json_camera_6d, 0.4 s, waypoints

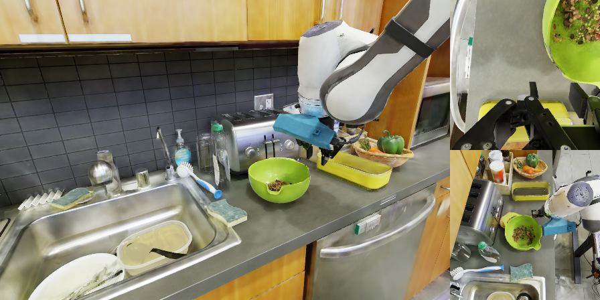R 258 22 646, 24 72 65, -67 -37 65, 40. Camera 403, -6 -94 -34
{"arm": {"position": [0.258, 0.022, 0.646], "rotation": [-0.703, 0.594, -0.390, -0.669, -0.366, 0.647], "gripper": 0.040}}

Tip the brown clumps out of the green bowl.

{"arm": {"position": [0.154, 0.057, 0.594], "rotation": [-0.787, 0.618, -0.008, -0.289, -0.356, 0.888], "gripper": 0.040}}
